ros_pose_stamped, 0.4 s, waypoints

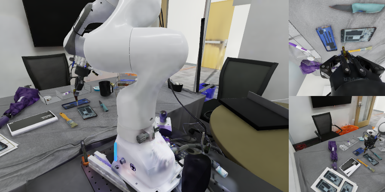R 582 21 106, 6 37 -93, -99 15 0, 18. Camera -315 224 433, 72 -58 -38, -63 -78 0
pose: {position: {x: 0.5815, y: 0.0209, z: 0.1055}, orientation: {x: -0.641, y: 0.744, z: 0.123, w: 0.143}}
gripper: {position: 0.0177}

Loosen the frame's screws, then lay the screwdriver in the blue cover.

pose: {position: {x: 0.5811, y: 0.0207, z: 0.1010}, orientation: {x: -0.641, y: 0.744, z: 0.124, w: 0.143}}
gripper: {position: 0.0001}
